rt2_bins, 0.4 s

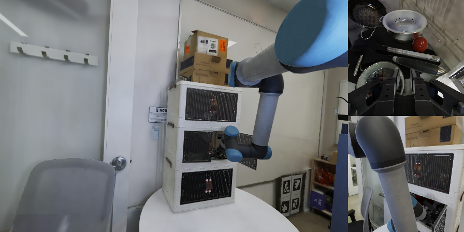R 741 -217 330, 62 -29 -73, -47 -88 -5, 20. Camera -68 461 628, 94 -35 -3, -35 -94 6

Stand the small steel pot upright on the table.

0 132 126 123 128 128 128 195
